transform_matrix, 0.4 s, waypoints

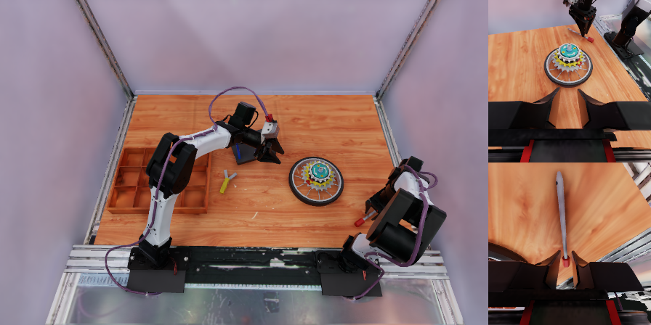R 158 -413 27, 5 -11 -99, -83 -55 2, 25. L 335 -93 119, -27 -93 -27, -96 27 3, 39. Camera -181 8 936, 51 3 -86, 2 -100 -2
right matrix: 0.551 -0.833 0.050 0.158 -0.825 -0.553 -0.114 -0.413 0.122 0.022 -0.992 0.027; gripper: 0.025
left matrix: -0.047 -0.963 -0.265 0.335 -0.268 0.268 -0.925 -0.093 0.962 0.028 -0.271 0.119; gripper: 0.039

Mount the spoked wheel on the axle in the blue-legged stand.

right matrix: 0.557 -0.827 0.075 0.163 -0.817 -0.562 -0.129 -0.418 0.149 0.011 -0.989 0.022; gripper: 0.026
